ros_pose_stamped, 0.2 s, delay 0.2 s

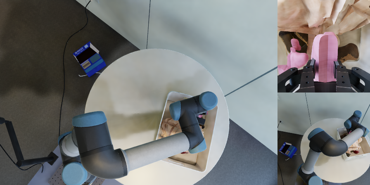R 613 -294 164, 0 1 -100, -31 95 1, 28. Camera 302 -170 1263, 20 15 -97, 59 -81 0
pose: {position: {x: 0.6130, y: -0.2941, z: 0.1636}, orientation: {x: 0.157, y: -0.988, z: -0.007, w: 0.001}}
gripper: {position: 0.0276}

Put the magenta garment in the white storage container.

pose: {position: {x: 0.6071, y: -0.2763, z: 0.1455}, orientation: {x: 0.177, y: -0.984, z: -0.001, w: -0.001}}
gripper: {position: 0.0064}
